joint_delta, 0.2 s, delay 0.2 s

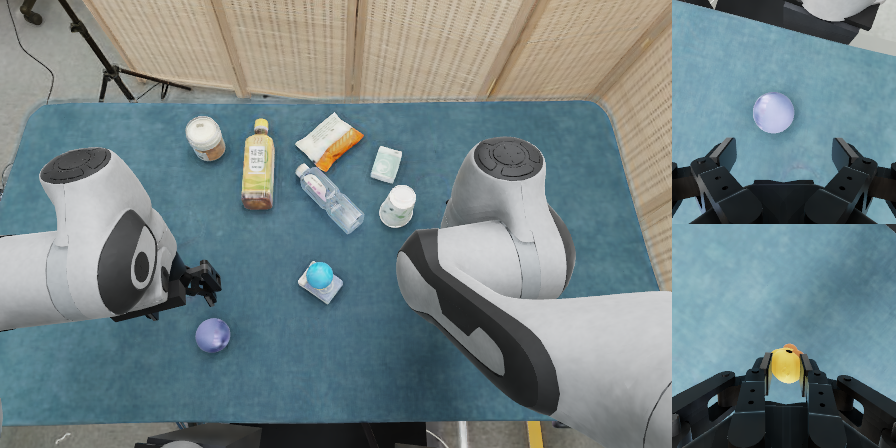R joints 3 -7 8 -151 -4 137 109, 386 -183 134, -11 -9 -99, -65 76 0, 24. L joints 14 -21 -10 -163 -10 126 127, 280 260 139, -26 -9 -96, -35 94 1, 85. Camera 174 5 842, 37 3 -93, 10 -99 1

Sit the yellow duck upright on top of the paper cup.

R507580512613489462529476 L500500500500500500500501
